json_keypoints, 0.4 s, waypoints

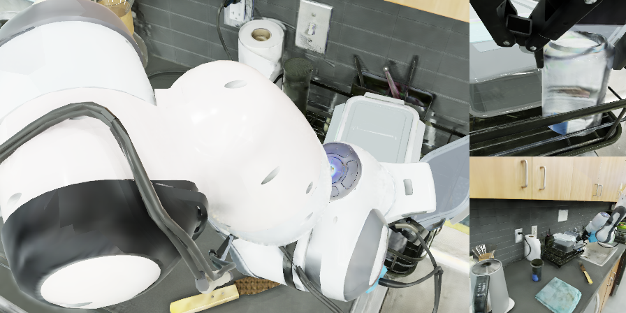R 546 -430 147, 53 -23 -81, -41 -91 0, 72. Camera -51 -419 918, 60 27 -76, 41 -91 0
{"arm": {"points": [482.3, -401.8, 244.1, 565.0, -387.9, 146.8, 527.8, -471.8, 146.4]}}

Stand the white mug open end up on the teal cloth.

{"arm": {"points": [460.0, -397.5, 339.3, 535.9, -403.2, 243.0, 514.8, -449.6, 242.6]}}
